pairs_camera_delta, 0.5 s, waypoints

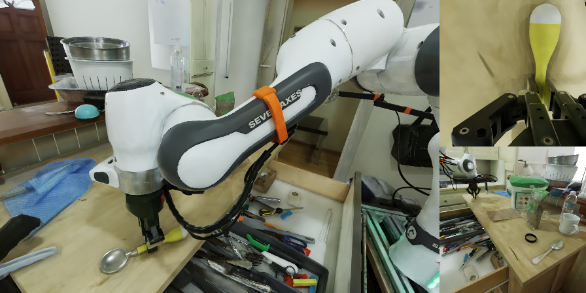R -150 214 466, -6 89 45, 52 41 -75, 14. Camera 423, 6 -89 -45

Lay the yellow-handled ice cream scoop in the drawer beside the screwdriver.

position x=+28 y=-51 z=-10 rotation rx=-0.1 ry=+0.0 rz=+0.0 grip=-14
